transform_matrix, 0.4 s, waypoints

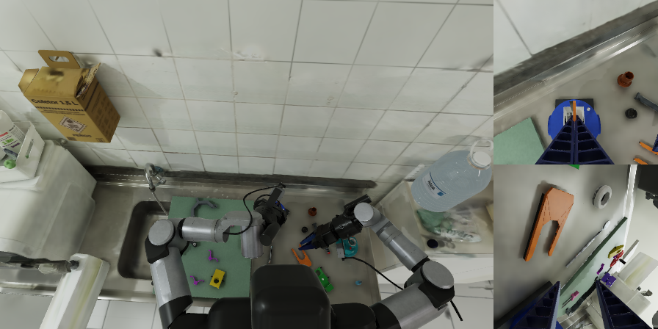R 284 -160 78, -28 72 -63, -65 34 68, 43. L 419 -62 191, 60 -39 -69, -55 -83 -1, 3. Camera 58 50 1170, 48 0 -88, -2 -100 -1
right matrix: -0.703 -0.655 -0.279 0.284 -0.601 0.337 0.724 -0.160 -0.380 0.677 -0.630 0.078; gripper: 0.043
left matrix: 0.574 -0.554 0.603 0.419 -0.390 -0.832 -0.393 -0.062 0.720 -0.010 -0.694 0.191; gripper: 0.003

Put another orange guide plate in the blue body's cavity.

right matrix: -0.702 -0.655 -0.279 0.284 -0.602 0.337 0.724 -0.160 -0.380 0.676 -0.631 0.078; gripper: 0.042
left matrix: 0.573 -0.555 0.603 0.419 -0.389 -0.832 -0.396 -0.063 0.721 -0.008 -0.693 0.158; gripper: 0.000
